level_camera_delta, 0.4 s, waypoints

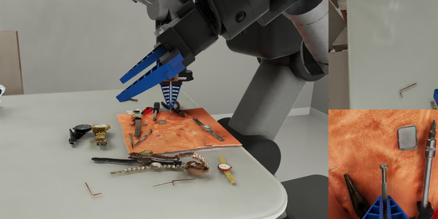R 18 288 919, 0 100 0, -100 0 2, 4. L -55 115 463, -80 59 -7, -9 0 100, 101. Camera 324, 0 31 95, 100 0 0

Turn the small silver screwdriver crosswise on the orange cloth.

R504508494500471500496
